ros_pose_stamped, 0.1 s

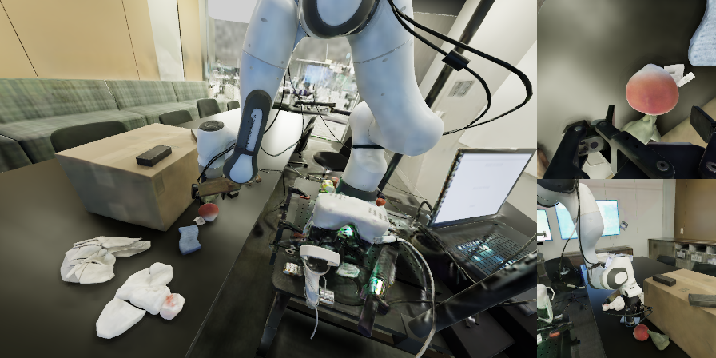R 515 84 107, 12 -15 -98, 72 70 -1, 87. Camera 193 565 595, 17 -83 -53, -95 -29 15
pose: {position: {x: 0.5149, y: 0.0839, z: 0.1072}, orientation: {x: 0.386, y: 0.918, z: -0.044, w: 0.086}}
gripper: {position: 0.0870}

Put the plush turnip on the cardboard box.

pose: {position: {x: 0.5290, y: 0.0868, z: 0.0656}, orientation: {x: 0.391, y: 0.915, z: -0.038, w: 0.090}}
gripper: {position: 0.0875}
